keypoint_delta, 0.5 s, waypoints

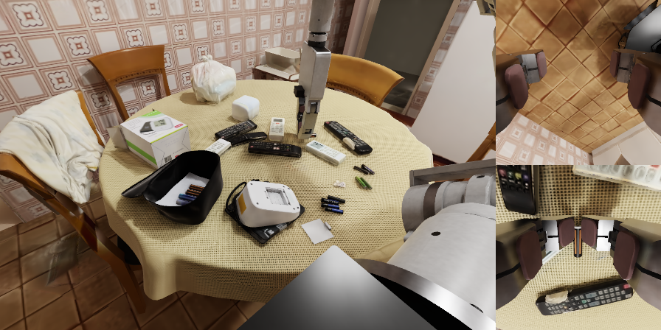R 187 428 696, 1 100 -1, 1 1 100, 17. L -613 519 26, 7 100 -4, 99 -7 -8, 102. Base. Head -38 39. Camera 451, 0 63 78, 100 0 0

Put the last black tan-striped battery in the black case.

R501485500497500505497500496 L500500500499500500499500500 B500500500 E501500
